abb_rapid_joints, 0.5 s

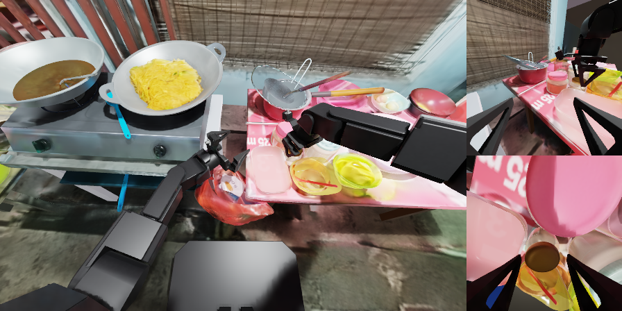R joints -51 36 81 -81 -66 -16 71, 556 -205 -36, 0 0 -100, 51 -86 0, 74. L joints 10 -8 -20 72 4 -33 13, 563 8 -4, 65 -76 0, -76 -65 1, 100. Torso joints 80. Base. Camera 218 27 491, 51 -1 -86, 0 -100 1
T_ROB_R: MoveAbsJ [-51.4,36.2,80.6,-81.4,-66.0,-16.0,71.3], vmax, fine, tool0;
T_ROB_R: g_MoveTo 73.6;
T_ROB_L: MoveAbsJ [9.7,-8.4,-20.0,72.0,4.5,-32.7,13.1], vmax, fine, tool0;
T_ROB_L: g_MoveTo 99.6;
Set_torso [80.0];
Set_base [0.0,0.0,0.0];

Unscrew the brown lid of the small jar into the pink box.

T_ROB_R: MoveAbsJ [-51.4,36.0,80.6,-81.3,-66.0,-16.1,71.2], vmax, fine, tool0;
T_ROB_R: g_MoveTo 33.2;
T_ROB_L: g_MoveTo 99.3;
Set_base [-0.1,0.1,0.0];
